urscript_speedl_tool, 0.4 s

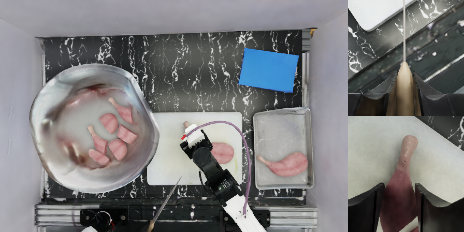R 66 780 -105, -37 73 57, 83 -1 55, 45. L -92 748 -430, 41 64 65, 84 1 -55, 20. Camera 852, -1 100 -2, 100 1 0

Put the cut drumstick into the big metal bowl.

speedl(in_tool([0.170, -0.077, 0.007, 0.12, 0.16, -0.10]), a=5) # right
rq_move(248) # right
speedl(in_tool([0.000, 0.000, 0.000, 0.00, 0.00, 0.00]), a=5) # left
rq_move(255) # left
